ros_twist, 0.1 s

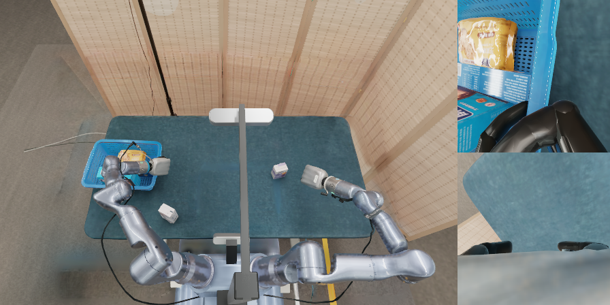R 367 -363 221, 2 -41 -91, 46 81 -36, 53, tips -21 90 122, -34 134 136, -34 78 85, -47 79 69, -62 78 62. L 493 382 84, 23 50 -83, 12 -86 -49, 3, tips 15 99 103, 38 110 128, 37 79 83, 48 81 66, 63 81 57. Camera -105 22 1256, 51 0 -86, 2 -100 2

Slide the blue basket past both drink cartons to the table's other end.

right_twist: {linear: {x: 0.000, y: 0.000, z: 0.000}, angular: {x: 0.00, y: 0.00, z: 0.00}}
right_gripper: {position: 0.058}
right_thumb: {thumb_x: 0.000, thumb_y: 0.000, thumb_z: 0.000}
right_index: {index_x: 0.000, index_y: 0.000, index_z: 0.000}
right_middle: {middle_x: 0.000, middle_y: 0.000, middle_z: 0.000}
right_ring: {ring_x: 0.000, ring_y: 0.000, ring_z: 0.000}
right_little: {little_x: 0.000, little_y: 0.000, little_z: 0.000}
left_twist: {linear: {x: -0.002, y: -0.006, z: 0.000}, angular: {x: 0.00, y: 0.00, z: 0.00}}
left_gripper: {position: 0.000}
left_thumb: {thumb_x: 0.000, thumb_y: 0.000, thumb_z: 0.000}
left_index: {index_x: 0.000, index_y: 0.000, index_z: 0.000}
left_middle: {middle_x: 0.000, middle_y: 0.000, middle_z: 0.000}
left_ring: {ring_x: 0.000, ring_y: 0.000, ring_z: 0.000}
left_little: {little_x: 0.000, little_y: 0.000, little_z: 0.000}
